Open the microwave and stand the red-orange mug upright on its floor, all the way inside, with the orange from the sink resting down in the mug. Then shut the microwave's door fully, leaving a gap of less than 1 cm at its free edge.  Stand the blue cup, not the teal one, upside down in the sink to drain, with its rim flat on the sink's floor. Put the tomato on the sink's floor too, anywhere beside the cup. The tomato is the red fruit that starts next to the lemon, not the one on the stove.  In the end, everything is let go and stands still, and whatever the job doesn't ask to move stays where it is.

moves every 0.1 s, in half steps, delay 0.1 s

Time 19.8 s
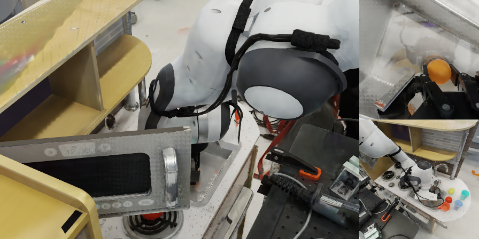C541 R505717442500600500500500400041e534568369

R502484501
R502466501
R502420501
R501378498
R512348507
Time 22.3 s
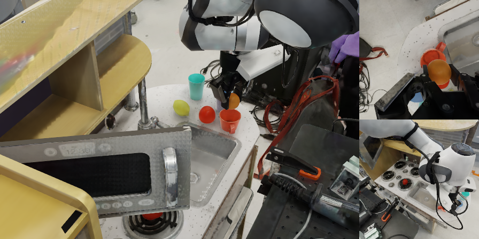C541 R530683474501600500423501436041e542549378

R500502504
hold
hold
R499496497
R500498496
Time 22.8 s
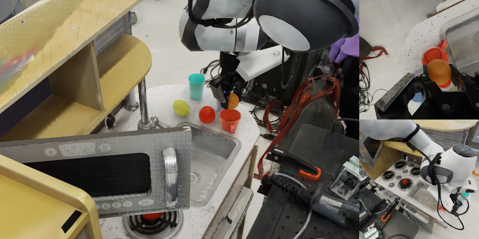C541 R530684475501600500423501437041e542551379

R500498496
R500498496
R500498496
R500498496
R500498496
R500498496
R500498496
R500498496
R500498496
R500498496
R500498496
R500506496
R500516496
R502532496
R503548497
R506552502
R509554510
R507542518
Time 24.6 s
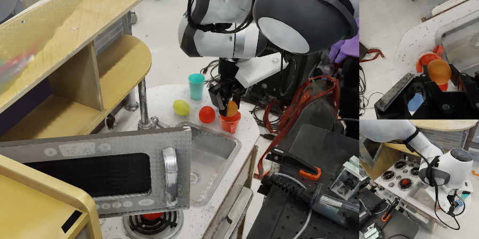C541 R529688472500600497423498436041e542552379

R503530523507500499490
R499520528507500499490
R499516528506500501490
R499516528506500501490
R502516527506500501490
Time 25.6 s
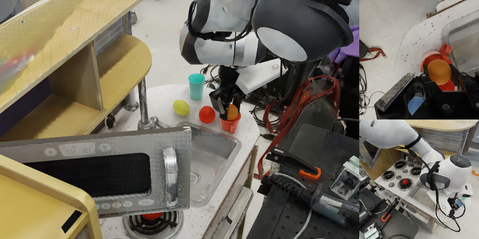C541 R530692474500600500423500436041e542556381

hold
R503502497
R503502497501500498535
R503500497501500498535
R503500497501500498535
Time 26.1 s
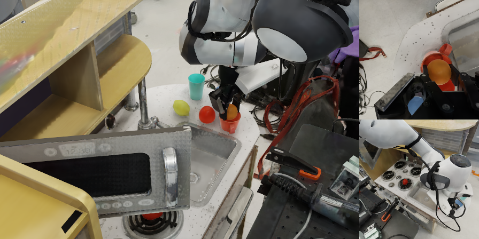C541 R530692475500600500423500436046e542556381

R502500496500500500526
R499506497500500500516
R496514500500500500507
R494522499
R495530502
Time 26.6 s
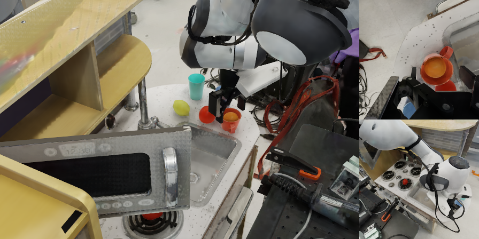C541 R530694474501600500423501436076e541558381

R496522505
R495514507
R496502509
R494496508
R495494507
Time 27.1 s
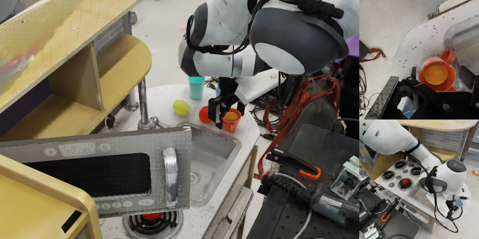C541 R530698474502600500424502436076e541561381

R495494507
R497496503
R497496501
R497498497
R497498497
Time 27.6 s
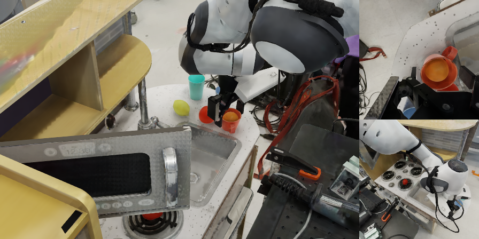C541 R530698475501600501423501436076e541561382

R498498495
R500496496
R500496496
R499496497
R499496497
R499496497
R502496496
R502498496
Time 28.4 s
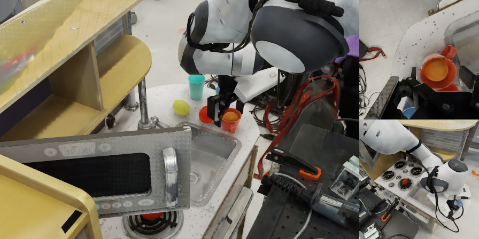C541 R529698475501600501423501436076e542561382

R502498496
R502498496
R503500497
R503500497
R503500497
R503500499
hold
R503500499500500500460
R503500499500500500460
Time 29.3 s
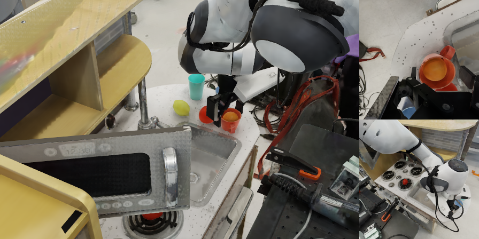C541 R529698475500600500423500436074e542561382

R503500499500500500460
R503498499500500500460
R503500499500500500460
R501500498500500500460
R500500500500500500460
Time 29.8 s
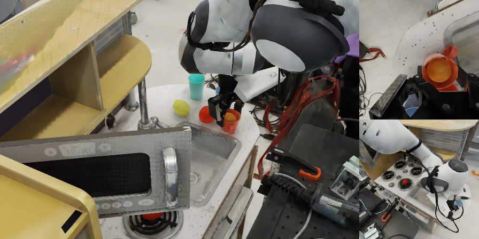C541 R530698474500600500423500437059e542560382

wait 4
R503492499500486500490
R504486495500474500490
R512488492500452500490
R519492486500434500490
R517502490500444500490
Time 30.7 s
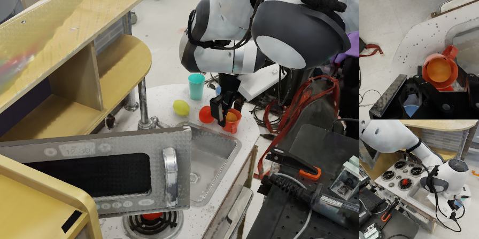C541 R530697474500600499431500427059e542559382

R515510496503458499490
R510508502504474500490
R506506507504484500490
R503502508504488500490
R503502508504492500490
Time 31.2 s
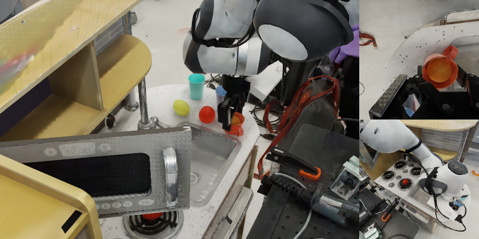C541 R532698472500600498446498416059e543557383

R505502509505492498490
R505502509505494498490
R504502506504494500490
R504502506
R503502503
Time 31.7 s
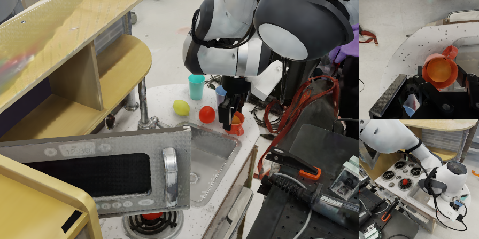C541 R532698472500600500449500414059e543557383

hold
hold
hold
hold
R501500498500502500529
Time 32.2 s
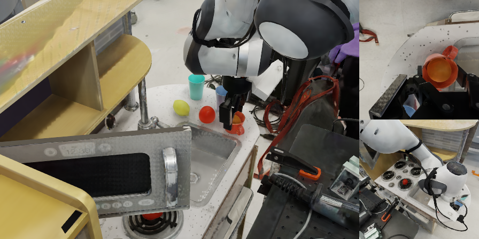C541 R532698473500600500450500414059e543557384

R501500498500502500529
R501500498500502500530
R498498499500502500520
R497482501500502500511
R497464503
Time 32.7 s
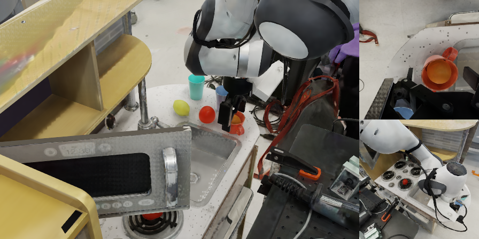C541 R533698472500600500450500414087e543557384

R501440503496512509500
R508418501492522518500
R516420498485538535500
R519428495479550550500
R519448491486540557500
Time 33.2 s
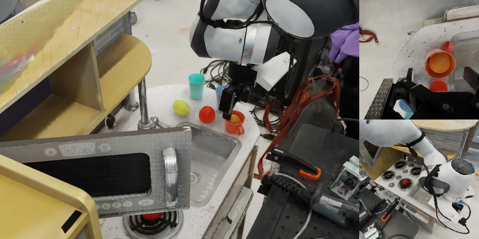C541 R534689474492600499441494420088e547550385

R516464487496526559500
R511480479512506553500
R508490477526494546500
R509494478537486540500e564458528
R511498479541482535500e560466528
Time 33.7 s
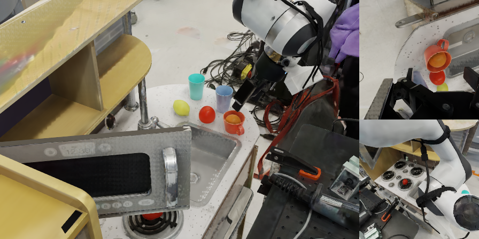C541 R538685473459591505438476426088e560539394

R517496481548480536500
R523496488551478537500
R524494489555476543500
R525494491559474545500
R523494497551480539500
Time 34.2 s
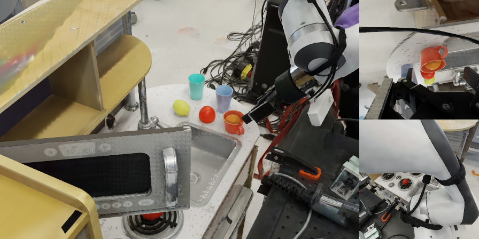C541 R541687468437575521454487412088e570537399

R521498502543486532500
R509502508529492519500e496532514
R502504512519496512500e481528505
R497506512511498505500
R497506512508500501500
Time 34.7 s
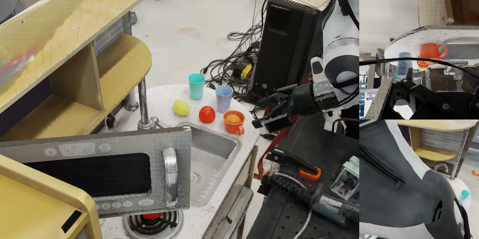C541 R544685466424559528463497407088e576539404

R499504513506500501500
R501506513
R504506511
R503508508
R502508505
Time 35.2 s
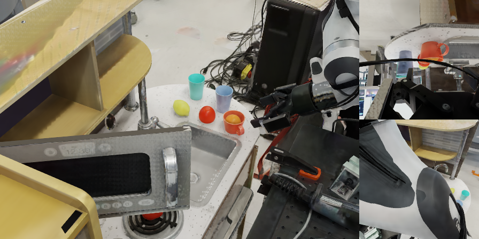C541 R543685467424558530463500407088e573540403

R499504506
R499502506
R498500506
R498500504
hold
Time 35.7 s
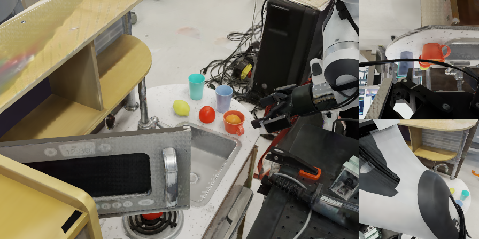C541 R544686468424558530463500407088e573541403

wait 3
R485510504
R469522511
R448538519
R431552523e443564491
R431558523e434570487
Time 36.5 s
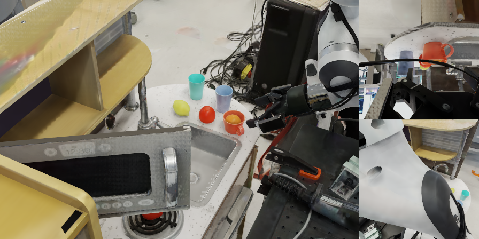C541 R540688470423556531464501407088e571544403

R437560521
R451548518
R471536518
R492524518497504497500e469532487
R502514516497504497500e475520487
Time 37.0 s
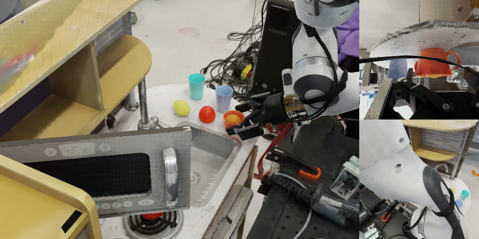C541 R529696472423556530465501406088e563553402

R504508511494504498500
R498502504
hold
hold
hold
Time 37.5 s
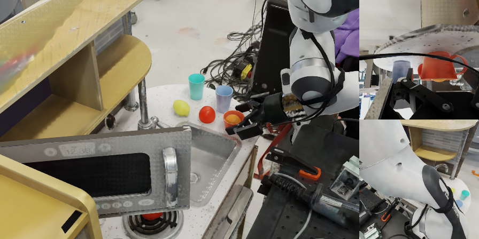C541 R529697473424558530464501407088e561555401

hold
hold
hold
hold
R500500500503500499460
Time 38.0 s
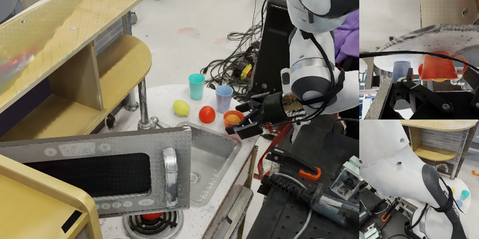C541 R529697474424558530463499407088e560555400

R500500500503500499460
R500500500503500499460
R500500500501500498460
R500500500501500498460
R503502499501500498460
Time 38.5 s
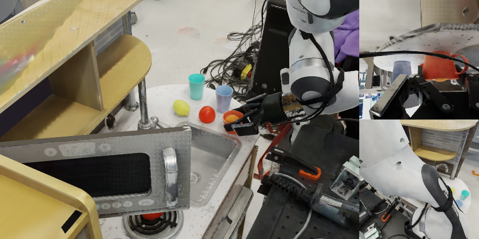C541 R529697474424558530463499407057e560555400

R503502499501500498460
R503502499501500498460
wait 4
R503482499
R503464499
R502418496
R497372492500498500490e491396455
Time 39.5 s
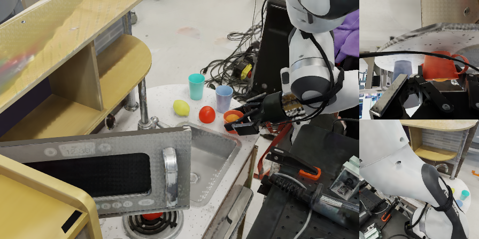C541 R529696474424558530463500407057e560554399

R493332480499496502490e495362437
R489308465495492502490
R484298447492490503490
R485298439491490505490
R483308429491490505490
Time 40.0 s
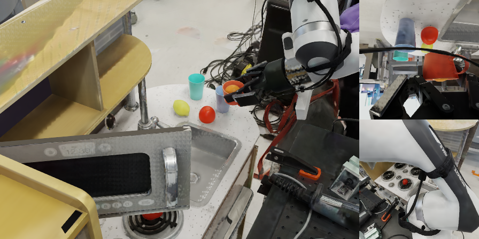C541 R527670475424558529467504406057e559536390

R478320419489490504490
R458352395490488502490
R438378375490488502490
R421406355490488502490
R411424342490488502490
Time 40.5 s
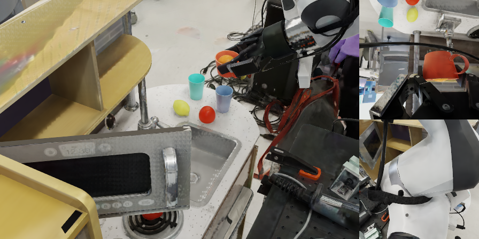C541 R519644464422558524473504404057e566514376

R406432338493488501490
R404432343494488504490
R404430348494490504490
R406428353496490505490
R406432359498492504490
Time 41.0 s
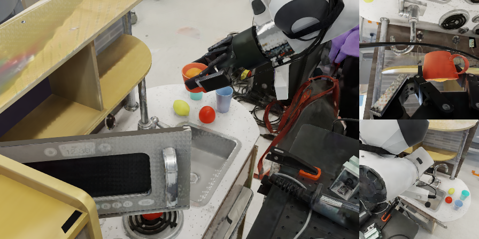C541 R500635437421559516482501402057e570504362

R404434363498492504490
R396448372500498504490
R388462382500502504490
R381476397501506503490
R375486411502508501490
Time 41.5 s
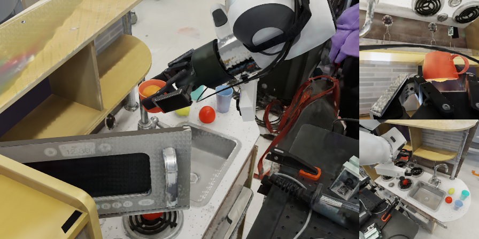C541 R479628412420558513483499401057e573499352

R393492441502508501490
R412500462504508500490e448524464
R446502490504506500490e458520476
R469502506
R484496517
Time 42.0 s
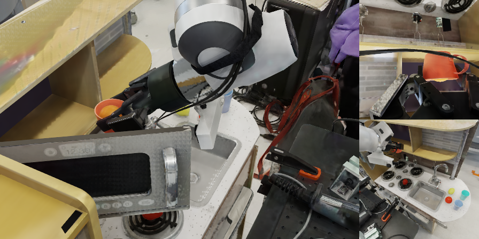C541 R464628399420558516479499402057e567502345

R491492520
R492488518
R492488514
R492490509
R494494504
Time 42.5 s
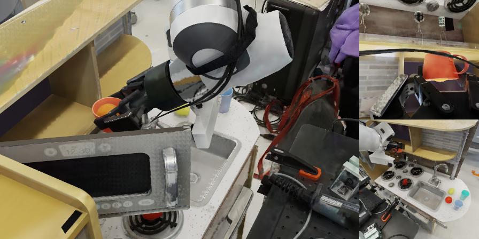C541 R463628401420558518478500402057e565503345

hold
hold
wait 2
R489502500
R475504498
R446508494
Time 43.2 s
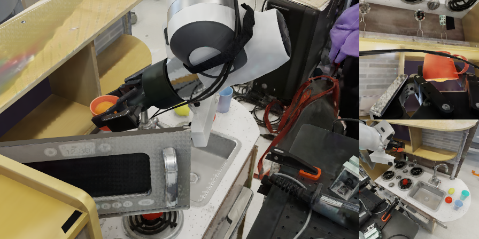C541 R462627401420557518478500402057e564503344

R423512493
R404520489e429550472
R394526489e420560468
R392530493
R393534500
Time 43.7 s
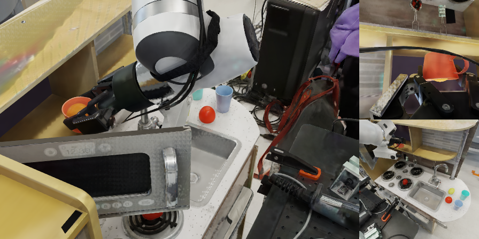C541 R448627399419556518479502402057e557508342

R401534512
R407536519494502498490
R426538516494502498490
R444542513494502498490e451560498
R467540512494502498490e464544498
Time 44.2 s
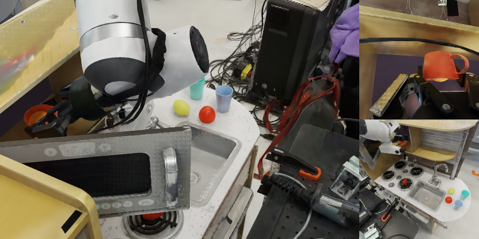C541 R432632399420556519479502402057e546519339

R483534510494502498490
R492522508494500498490
R496510505
R498508504494500499490
R501508503494500499490
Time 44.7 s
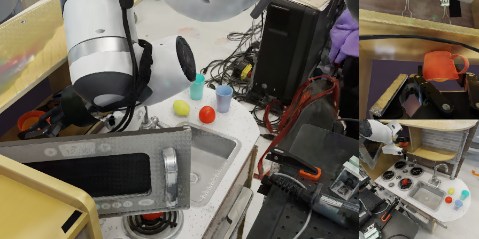C541 R429635400420557519478503402057e542524339

R501508503494500498490
R501508503
R501508503
R502508501
R502508501
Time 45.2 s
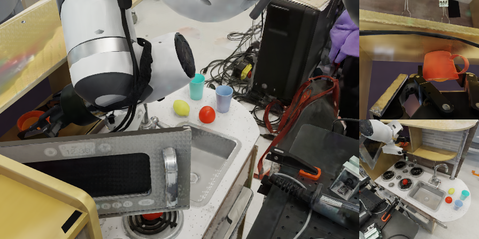C541 R428636401420558518479501402057e542524339

R502508501
R502508501
R502508501500500500519
R502506501500500500519
R502506501500500500519
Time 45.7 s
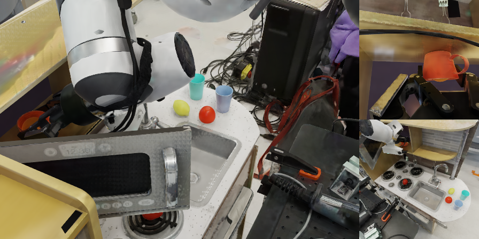C541 R429636401420558518478500402061e542524339

R500500500500500500511
R508480497
R519464495
R550444489
R581428483
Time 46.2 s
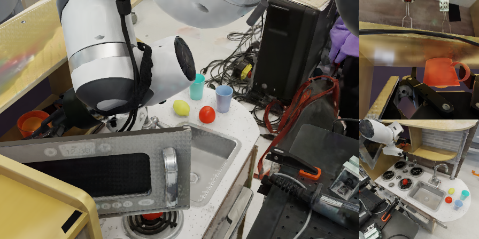C541 R430638401421559518478501402076e542524338

R625418478e600388484
R656412471e627372489
R655420464498496504500
R642432459498494506500
R600450460497492507500
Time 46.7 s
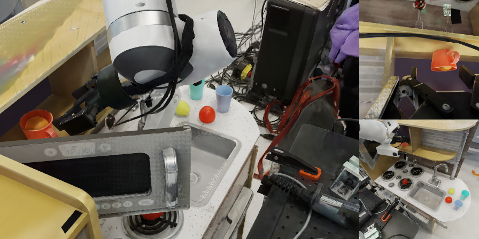C541 R447628403423560521475502403076e552512337

R564464462499492508500
R537476466499492506500
R522484470500492504500
R516486474502492505500
R512486477502492505500
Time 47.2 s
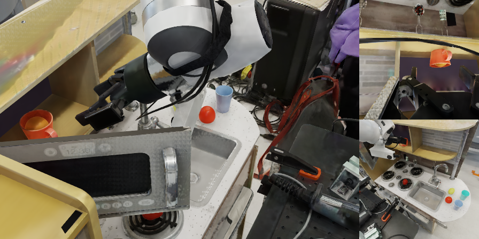C541 R456625401422559519476500403076e561505338

R514486482501494503500
R511486490
R506488496
R503492499
hold
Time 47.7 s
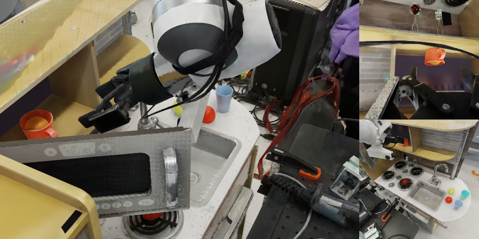C541 R458623398420558517479500402076e564503339

R499504502
R497506503
R497506503
R497506503
R497506503
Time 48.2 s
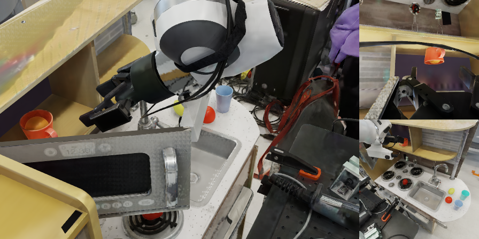C541 R458622398420558517479500402076e565502339

R497506503
R497506503
R497506503
R497504503
R495502502
R495500502
R495498502
R495498502
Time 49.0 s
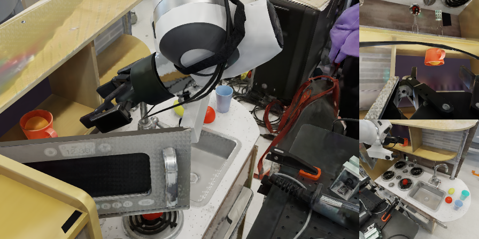C541 R458623398420558517479501402076e564503339

hold
hold
hold
hold
hold
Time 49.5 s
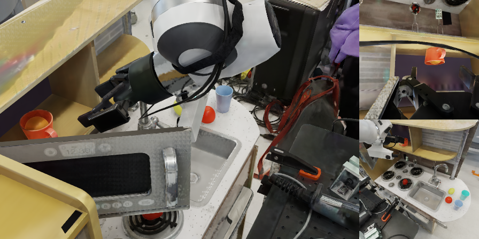C541 R457623398420558517479500402076e564503339

R508492497501496498460
R512482492501492494460
R524462484499484487460
R534442477500478480460
R539426471500476480460
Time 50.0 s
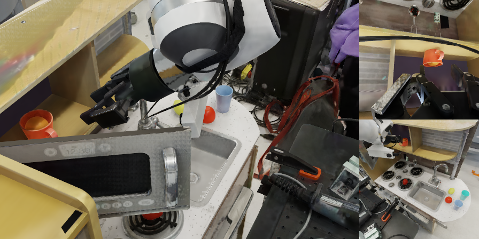C541 R458622397423562513485501401046e565502339

R544416469499476482460
R549422467499476482469
R554430465496476483479
R555436463496476483490
R558440462496476483500
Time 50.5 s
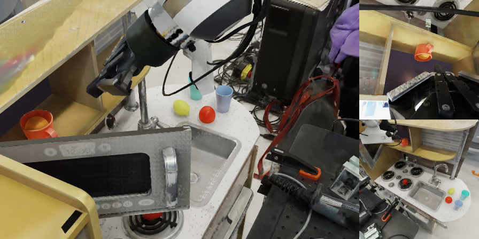C541 R462610394431572502501504400000e577496341

R558442462496478483500
R557442459496478485500
R557448448495482482500
R557454439493484480500
R556464422493492475500
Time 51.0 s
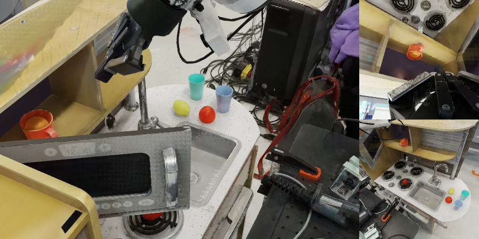C541 R467601390442581495515504401000e590492344

R553470407495500472500
R555476388496506463500
R557476377499510456500
R561480363503514453500
R564482357505516454500
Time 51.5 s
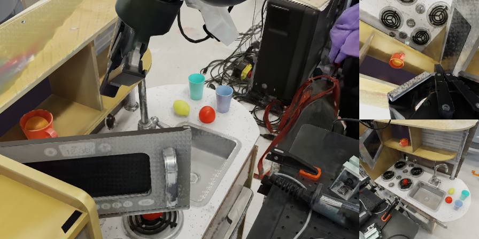C541 R473596372461592495515501401000e600490343

R554506371502512464500
R544528388502510475500
R532560440500508485500
R527586479499506491500
R515580535501510498500
